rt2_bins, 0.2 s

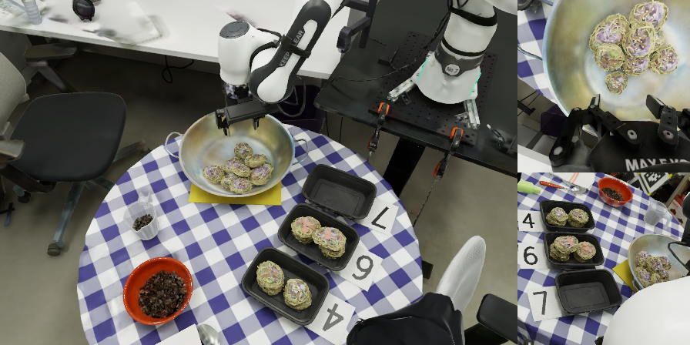R 369 -478 109, -1 0 -100, 73 -68 -1, 81. Camera 1042 -60 958, -53 -28 -80, -47 88 0

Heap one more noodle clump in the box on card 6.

0 128 128 117 128 128 128 21
